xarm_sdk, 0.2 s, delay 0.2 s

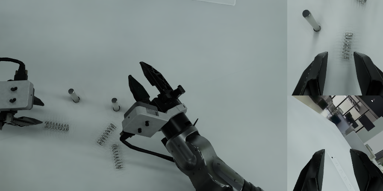R 322 57 165, 73 68 -2, 47 -48 74, 34. L 244 251 67, 12 -59 -80, -98 -18 -1, 33. Camera 104 10 705, 32 5 -95, 17 -99 0
right.set_servo_cartesian([322.2, 56.9, 165.1, 91.9, -42.4, 131.7])
right.set_gripper_position(348)
left.set_servo_cartesian([244.2, 251.0, 66.8, -179.0, -36.7, -80.4])
left.set_gripper_position(347)

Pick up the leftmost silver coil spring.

right.set_servo_cartesian([320.3, 53.5, 166.3, 91.1, -32.4, 131.8])
right.set_gripper_position(345)
left.set_servo_cartesian([237.6, 254.8, 53.5, -180.2, -36.1, -88.9])
left.set_gripper_position(359)
